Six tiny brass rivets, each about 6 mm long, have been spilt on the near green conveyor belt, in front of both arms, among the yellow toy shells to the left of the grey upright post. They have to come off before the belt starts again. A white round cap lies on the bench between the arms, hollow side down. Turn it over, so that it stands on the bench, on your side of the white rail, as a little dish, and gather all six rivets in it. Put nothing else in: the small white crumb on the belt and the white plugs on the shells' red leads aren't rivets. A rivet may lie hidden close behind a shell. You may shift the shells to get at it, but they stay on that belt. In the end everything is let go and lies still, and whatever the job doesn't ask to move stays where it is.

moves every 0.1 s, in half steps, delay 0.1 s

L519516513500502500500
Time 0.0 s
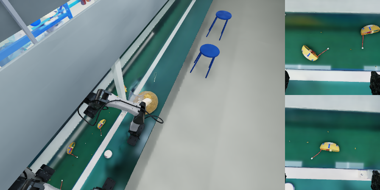C557 R418709357456587522543499590094 L370709256457588520544501590094

L538530524500504500500
L569552543500508500500
L587554554503508507500
L594560559504506509495
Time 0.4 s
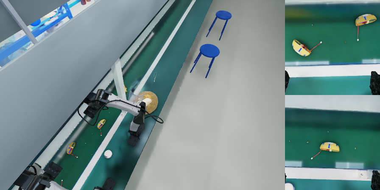C557 R418709357456587522543499590094 L378717261463590522550500586094

L592562559505500511495
L583562558505496511500
L578566558507492510500
L576566557507490510500
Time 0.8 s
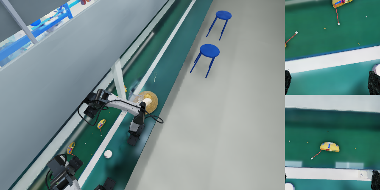C557 R418709357456587522543499590094 L398731272466591525561501579090

L574566558509488509500
L572564559511486508495
L571564562513484509495
L573566565513484509500
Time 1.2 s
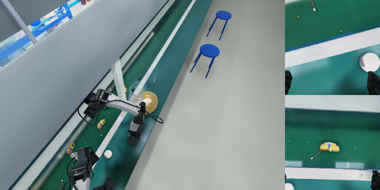C557 R418709357456587522543499590094 L415744282468591527568502573087

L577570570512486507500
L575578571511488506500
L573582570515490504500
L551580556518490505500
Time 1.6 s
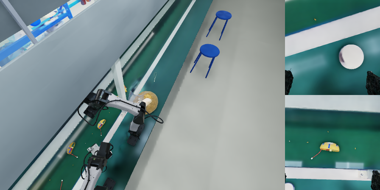C557 R418709357456587522543499590094 L431758291468591525570505571086

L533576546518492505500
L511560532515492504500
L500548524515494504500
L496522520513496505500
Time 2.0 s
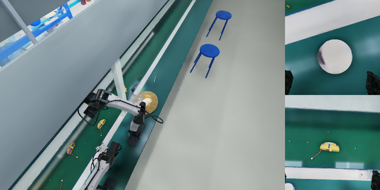C557 R418709357456587522543499590094 L437772296468591527570503572086

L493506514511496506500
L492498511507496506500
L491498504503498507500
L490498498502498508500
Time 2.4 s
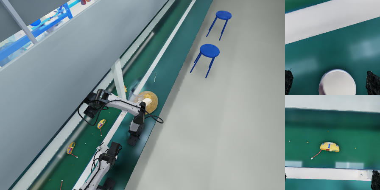C557 R418709357456587522543499590094 L438774298469590531569499572086

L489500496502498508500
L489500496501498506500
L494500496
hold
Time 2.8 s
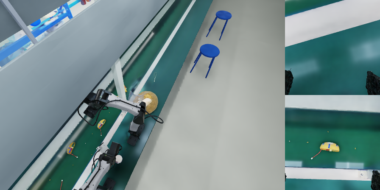C557 R418709357456587522543499590094 L437774298466589532569500572086

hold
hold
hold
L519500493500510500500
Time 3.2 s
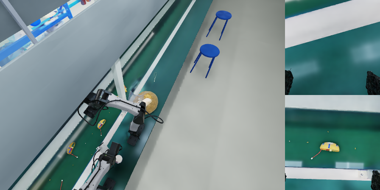C557 R418709357456587522543499590094 L436774298465588532569501573085

L538502487500520500500
L566502476500536500500
L584498472501546497500
L583492474501544497500
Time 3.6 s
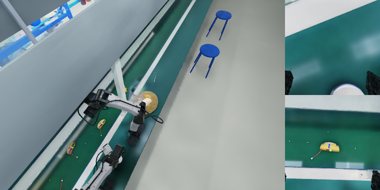C557 R418709357456587522543499590094 L444775295469588535578502563085

L573494477501540497500
L551496481499530498500
L538498482499524498500
L519496489499514498500
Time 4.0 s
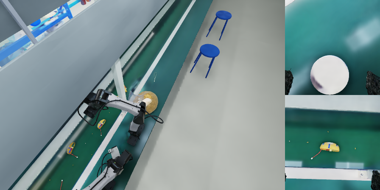C557 R418709357456587522543499590094 L455775292478588542589501545085

L510496493499510498500
L503496496
L503496496
L504496498
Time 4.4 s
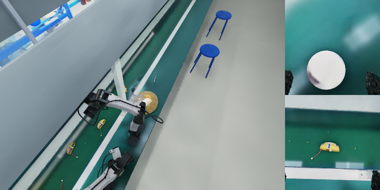C557 R418709357456587522543499590094 L457775291479588543591501542085

L504496498
L504498498
hold
L503502496
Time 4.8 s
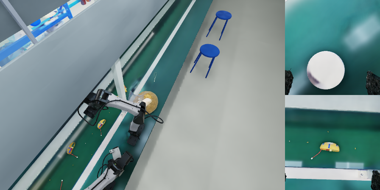C557 R418709357456587522543499590094 L457774291480588543591501541085

L503502496
hold
hold
hold
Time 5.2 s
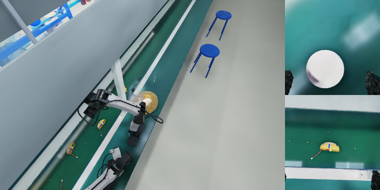C557 R418709357456587522543499590094 L457774291481588543592500540085

hold
L496512500
L493522499498498501500
L491532500
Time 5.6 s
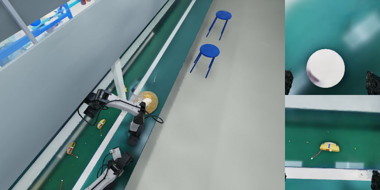C557 R418709357456587522543499590094 L457775290481589542592501540085

L494534507
L496532511
L499528512
L504524514
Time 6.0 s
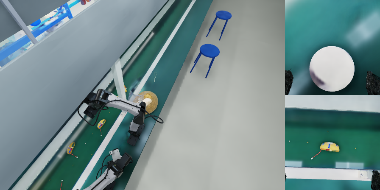C557 R418709357456587522543499590094 L456780289480589541592502540085

L504524514
L502518510
L502518510
L501518511
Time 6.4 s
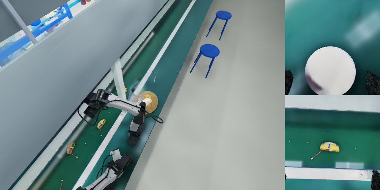C557 R418709357456587522543499590094 L456783289481589541592502539085

L500518509
L499516507
L500512509
L499512507
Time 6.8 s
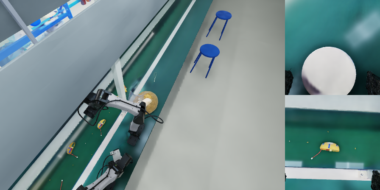C557 R418709357456587522543499590094 L456784290481589542592501539085

L499512507
L498512505
L498510505
L498508505
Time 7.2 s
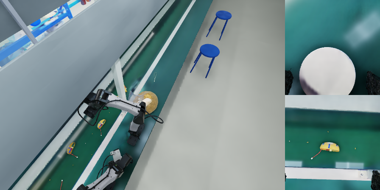C557 R418709357456587522543499590094 L456785290481589542592501539085

L498508505
L498508505
L498506505
L495504504
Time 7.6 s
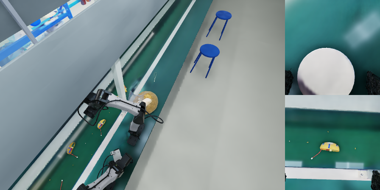C557 R418709357456587522543499590094 L457785290481589543592500539085

L496504500
L495504498
L496504497
L496504497
R499506494497494504500 L496504497496500502463
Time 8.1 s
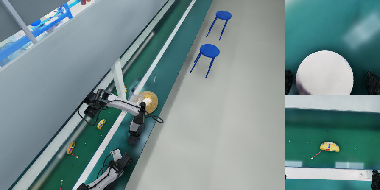C557 R418709357456587522543499590094 L457786291481588543592500540085

R496514486494490510500 L496504497496500502463
R493520475487482519500 L497504495496500502481
R489514468483474530500 L499504494496500500491
R485506463480470538500 L499504494496500500491
